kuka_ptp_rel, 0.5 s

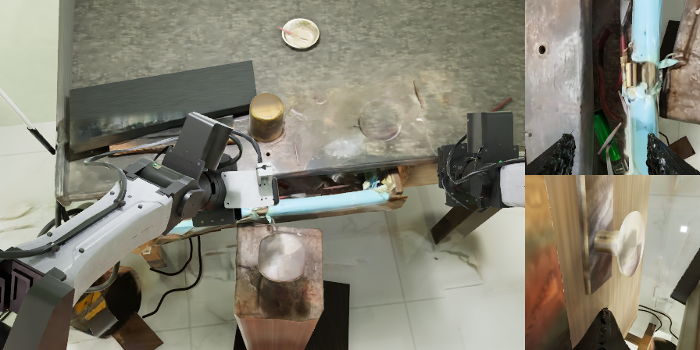R joints -3 111 47 4 -2 87, 392 -327 -47, 48 0 -87, -87 1 -48, 0. L joints -33 109 69 -23 6 59, 360 52 38, 31 -35 -89, -94 1 -33, 47. Camera 25 30 836, 41 -3 -91, -11 -99 -1

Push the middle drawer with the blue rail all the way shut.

R: PTP_REL {A1 7.52, A2 -14.51, A3 -12.47, A4 -1.89, A5 3.46, A6 5.95}
R: GRIP(0.5)
L: PTP_REL {A1 -0.77, A2 -2.93, A3 1.95, A4 -4.64, A5 -0.32, A6 -0.63}
L: GRIP(59.7)
